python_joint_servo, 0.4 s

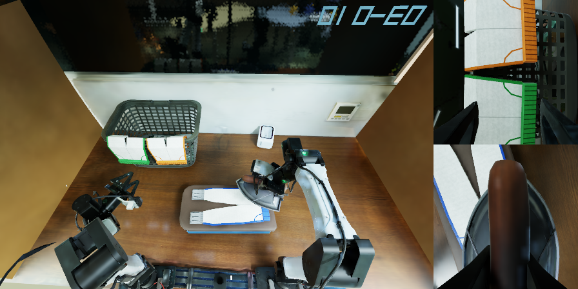R joints -2 83 79 -77 -24 -70, 282 -186 214, 17 40 -90, 94 -33 3, 29. L joints 45 83 23 52 73 96, 315 338 200, 89 -46 -3, -4 -1 -100, 58. Camera -63 -19 862, 65 2 -76, 1 -100 -2
right.servo_j([-0.033, 1.449, 1.383, -1.336, -0.422, -1.218])
right.gripper.move(0.029)
left.servo_j([0.789, 1.444, 0.401, 0.915, 1.273, 1.680])
left.gripper.move(0.058)

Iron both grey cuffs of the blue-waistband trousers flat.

right.servo_j([0.180, 1.419, 1.297, -1.349, -0.495, -1.293])
right.gripper.move(0.000)
